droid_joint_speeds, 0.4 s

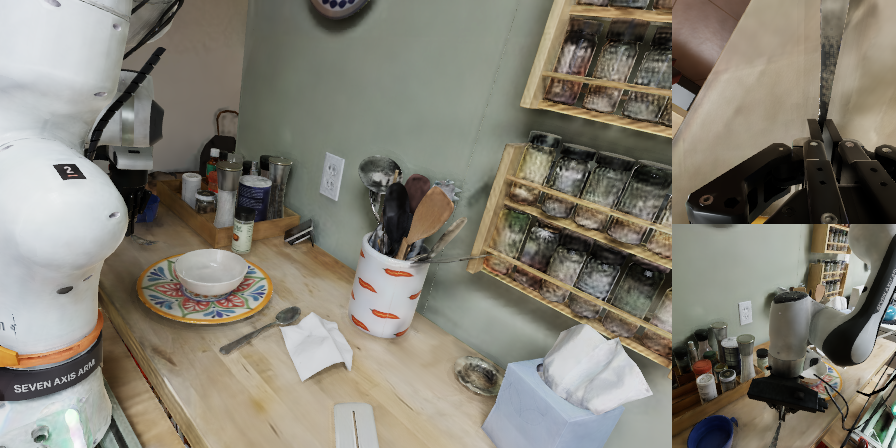R joints 6 10 52 -145 -16 152 127, 229 406 50, -2 3 -100, 84 54 0, 8. Camera -86 -514 513, 68 63 -38, 72 -67 18

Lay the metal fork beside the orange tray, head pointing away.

[-0.33, 0.06, 0.09, 0.03, -0.10, -0.01, -1.48, 1.00]
